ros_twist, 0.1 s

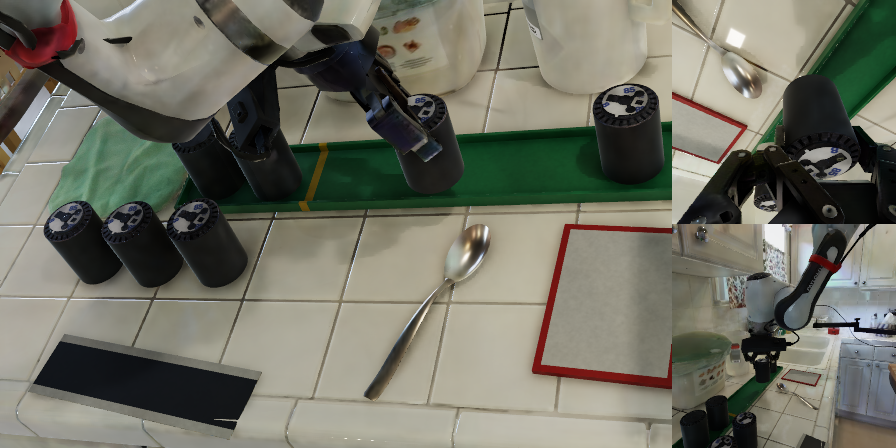R 624 76 117, 17 -30 -94, 87 49 0, 61. Camera 0 -202 708, 60 39 -70, 24 -92 -31

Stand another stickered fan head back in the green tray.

twist: {linear: {x: 0.055, y: -0.116, z: -0.001}, angular: {x: 0.00, y: 0.00, z: 0.00}}
gripper: {position: 0.020}
